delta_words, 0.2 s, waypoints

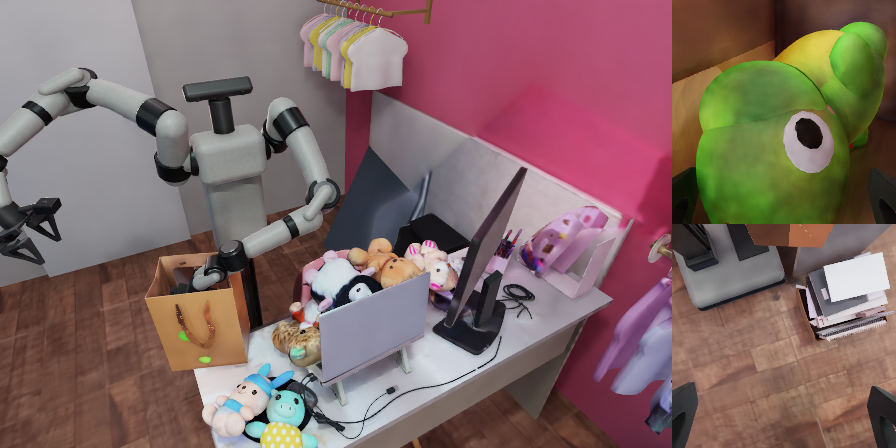R -702 605 778, 40 92 5, 14 -1 -99, 89. L -398 839 770, -36 93 -6, 92 36 15, 88. Base. Camera 1013, 0 56 83, 100 0 0

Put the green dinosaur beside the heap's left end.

R right 0 L left 6 down 14 near 2 tipaway 0 open 1
